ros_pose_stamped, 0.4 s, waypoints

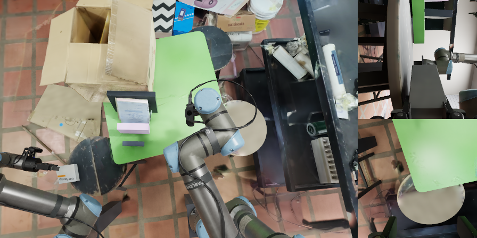R 442 -356 378, -3 -25 -97, 99 -13 1, 75. L 329 429 24, -25 -97 0, -1 0 100, 37. Camera 286 -150 1270, 20 -7 -98, -10 -99 5
right_pose: {position: {x: 0.4421, y: -0.3564, z: 0.3776}, orientation: {x: 0.747, y: 0.653, z: -0.096, w: 0.087}}
right_gripper: {position: 0.0752}
left_pose: {position: {x: 0.3291, y: 0.4289, z: 0.0242}, orientation: {x: 0.701, y: -0.090, z: -0.085, w: 0.702}}
left_gripper: {position: 0.0374}

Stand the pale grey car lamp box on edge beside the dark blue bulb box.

right_pose: {position: {x: 0.4421, y: -0.3565, z: 0.3777}, orientation: {x: 0.747, y: 0.652, z: -0.095, w: 0.088}}
right_gripper: {position: 0.0758}
left_pose: {position: {x: 0.3287, y: 0.4267, z: 0.0441}, orientation: {x: 0.680, y: -0.148, z: -0.037, w: 0.717}}
left_gripper: {position: 0.0004}
